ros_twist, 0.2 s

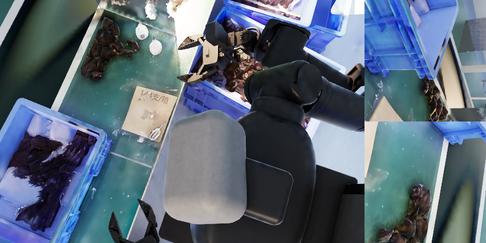R 275 -325 200, 79 24 -56, 29 -96 0, 92. L 272 134 157, 70 -64 -31, -69 -72 -8, 74. Camera 129 35 1084, 7 -21 -98, -94 -33 0

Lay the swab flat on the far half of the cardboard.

right_twist: {linear: {x: 0.000, y: 0.000, z: 0.000}, angular: {x: 0.00, y: 0.00, z: 0.00}}
right_gripper: {position: 0.092}
left_twist: {linear: {x: 0.021, y: -0.108, z: -0.019}, angular: {x: 0.06, y: -0.02, z: -0.70}}
left_gripper: {position: 0.067}
